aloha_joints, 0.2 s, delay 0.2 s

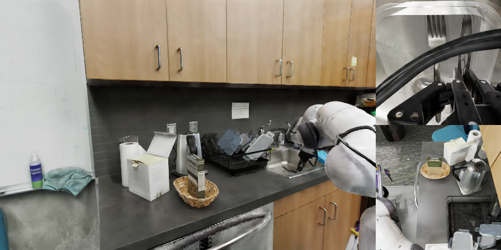R joints -53 69 -23 -51 45 125 -95, 402 -731 54, 32 -6 -95, -16 98 -12, 12. Camera 24 541 523, 74 -66 -12, -67 -75 -3
[-0.934, 1.212, -0.393, -0.895, 0.790, 2.185, -1.659, 0.14]

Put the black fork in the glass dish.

[-0.945, 1.258, -0.385, -0.839, 0.789, 2.220, -1.648, 0.00]
